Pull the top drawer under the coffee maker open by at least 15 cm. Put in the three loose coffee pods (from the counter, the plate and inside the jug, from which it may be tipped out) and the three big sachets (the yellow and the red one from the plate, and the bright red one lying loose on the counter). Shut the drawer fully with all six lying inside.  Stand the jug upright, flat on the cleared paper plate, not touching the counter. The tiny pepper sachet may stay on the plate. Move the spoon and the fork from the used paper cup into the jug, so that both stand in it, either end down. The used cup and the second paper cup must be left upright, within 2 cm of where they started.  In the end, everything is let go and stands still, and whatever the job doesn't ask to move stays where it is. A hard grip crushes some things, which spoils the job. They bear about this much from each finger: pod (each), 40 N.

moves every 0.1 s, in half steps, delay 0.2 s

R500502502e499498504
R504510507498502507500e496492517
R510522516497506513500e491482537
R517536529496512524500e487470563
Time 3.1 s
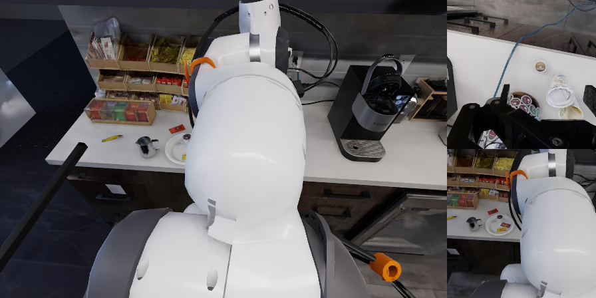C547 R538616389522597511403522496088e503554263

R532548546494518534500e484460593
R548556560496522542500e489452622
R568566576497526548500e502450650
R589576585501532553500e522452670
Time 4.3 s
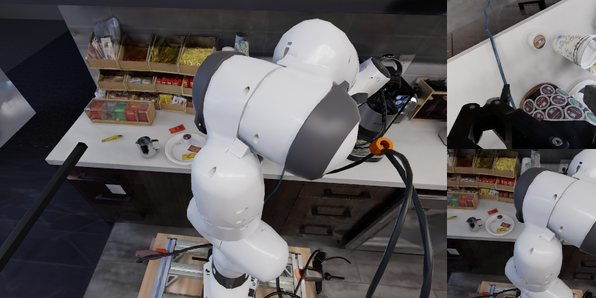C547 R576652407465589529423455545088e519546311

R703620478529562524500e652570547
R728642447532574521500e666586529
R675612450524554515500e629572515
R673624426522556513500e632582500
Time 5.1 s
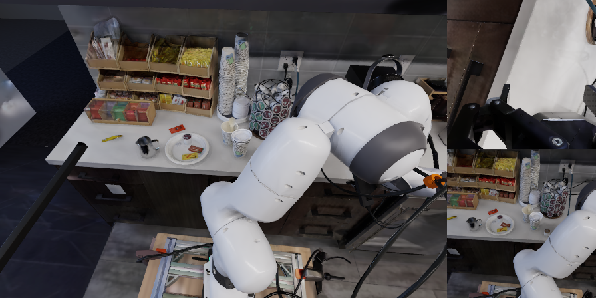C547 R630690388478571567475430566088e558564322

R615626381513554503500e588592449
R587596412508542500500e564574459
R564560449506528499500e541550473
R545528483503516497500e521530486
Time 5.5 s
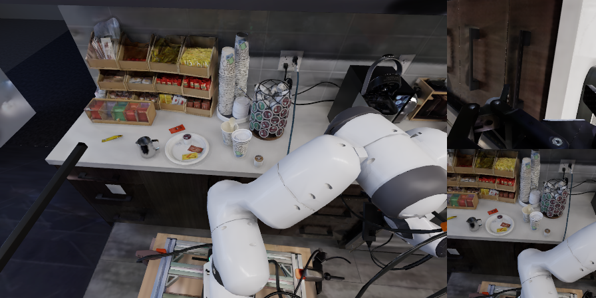C547 R648712365497566575499425566088e573577315

R534506504503508495500
R527496510501504496500
R523494509501504496500
R519496503501504496500
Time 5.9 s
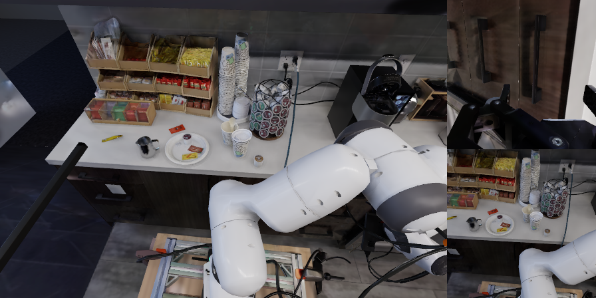C547 R652718360503565576505424564088e577582312

R517498502501504496500
R513500501
R508500500
R506502499
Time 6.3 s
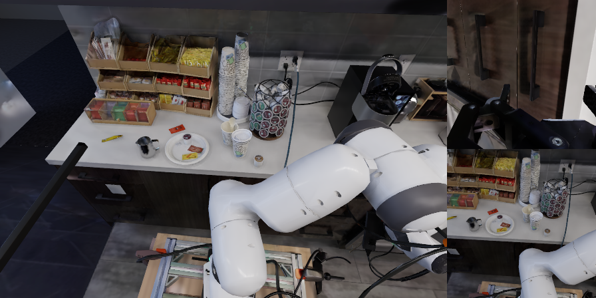C547 R654717361504564576505424564088e577582313

hold
hold
hold
hold
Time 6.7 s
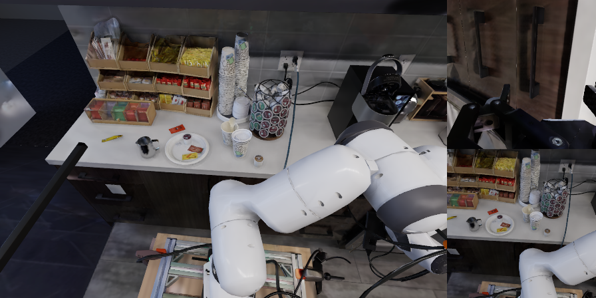C547 R655717361505564577505423564088e577583312

hold
hold
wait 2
R500512516498500500488
R500526535498500500488
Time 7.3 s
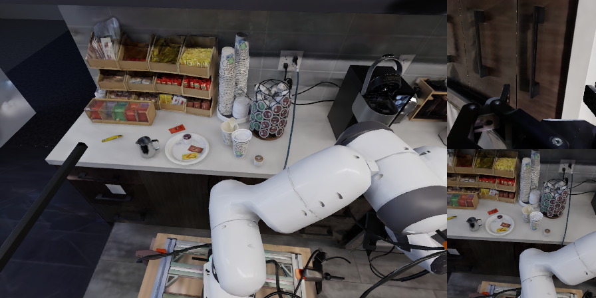C547 R655717361506564577505423564088e577583312

R503546555498500500468
R505562569498500500477
R505566569498500500478
R508570572498500500467
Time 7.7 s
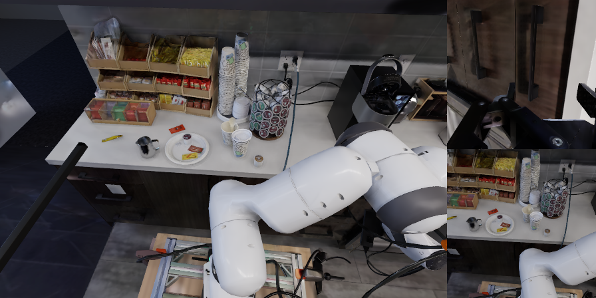C547 R655720366506564577505423563071e578585313

R512570571498500500476
R513568571498500499480
R514570573498500499485
R513568569498500499494
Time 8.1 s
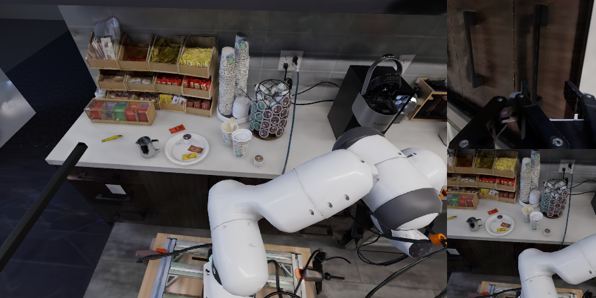C547 R655729376506563577506423563044e582593318

R513562563
R514548546
R514540538
R512532532
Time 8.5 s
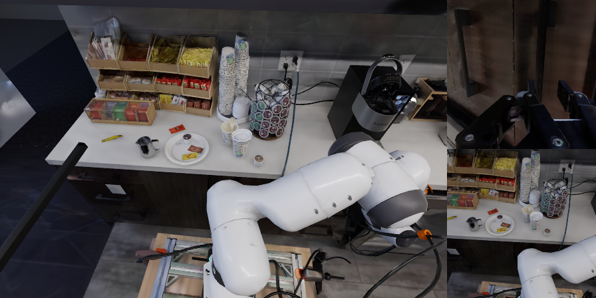C547 R655738386505563577505423563033e584601322

R512528530
R509526527
R506522523
R505520521
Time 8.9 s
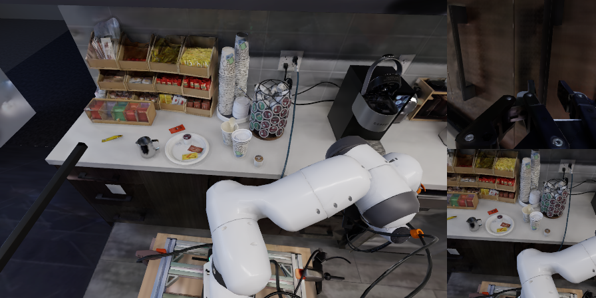C547 R656742391506563577505423563033e585606324

R505518519
R505518519
R505520519
R502518518
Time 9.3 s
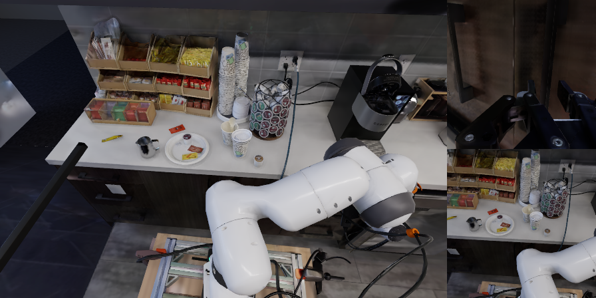C547 R657744393506563577504422563033e585609326

R501514514
R502510510
R502506508
R501504506
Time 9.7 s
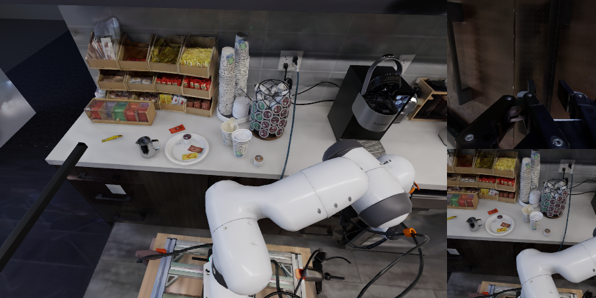C547 R657745395506563577504422563033e585611326

R501504504497500503467
R499504502497500503467
R500504500499500502469
R499504496499500502479
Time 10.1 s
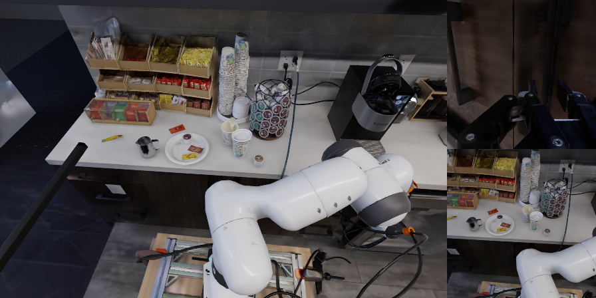C547 R657746396506564577504423563026e585611327

R499502496498498500486
R499502496500498500486
R499502496500498500486
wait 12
R497502480
R497502464
R496502443
R493502421
R490502395
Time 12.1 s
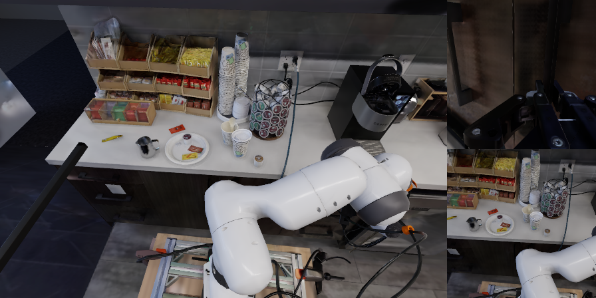C547 R657746396506564577505423564014e585612328

R489502373
R489502365
R489502356
R489502354
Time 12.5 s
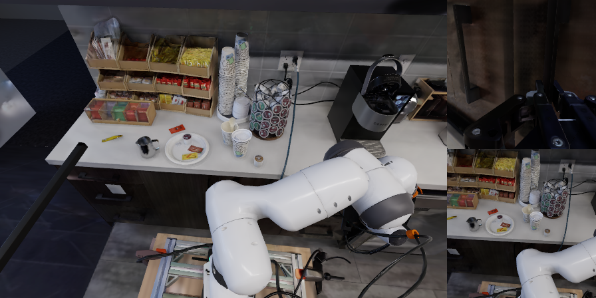C547 R657746388505563577506422563014e585610325

R489502356
R490502387
R491502389
R491502389
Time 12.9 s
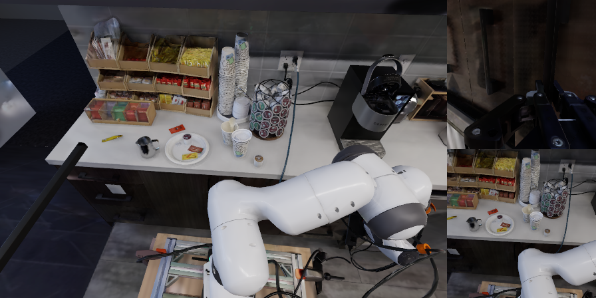C547 R655746373505563578506422562014e587607318

R491502381
R491502399
R491502391
R490502385495500497490
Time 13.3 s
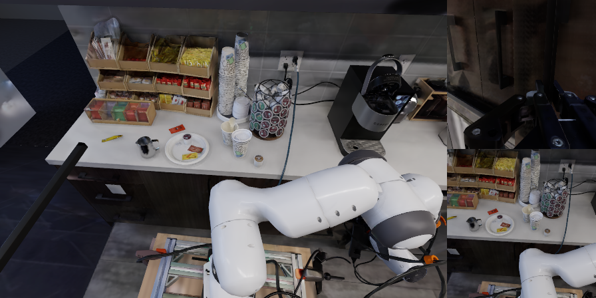C547 R654746361505563578506422562014e587606313

R491502381
R491502397495500497490
R492502401495500495490
R492502411497500495490
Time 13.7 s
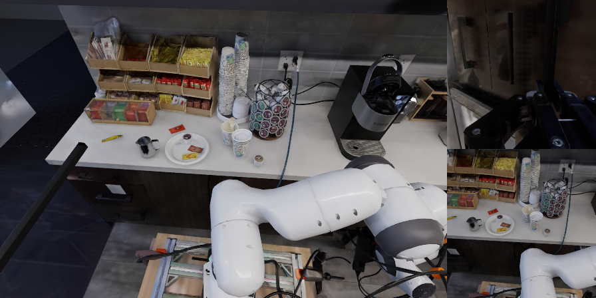C547 R654746349504563578507422563014e587605308

R492502419497500495490
R494502427
R494502434
R494502442
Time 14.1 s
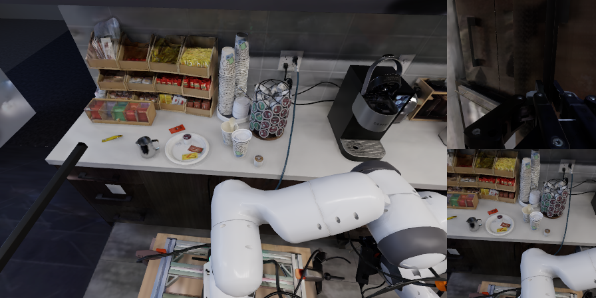C547 R653746340504563577507423563014e587604304

R495502448
R496502451
R495502454
R495502454
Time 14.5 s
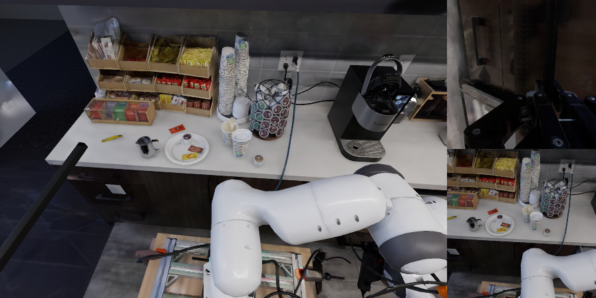C547 R652746335505563577507423563014e587604302

R495502456
R496502460
R497502464
R497502470497498495517
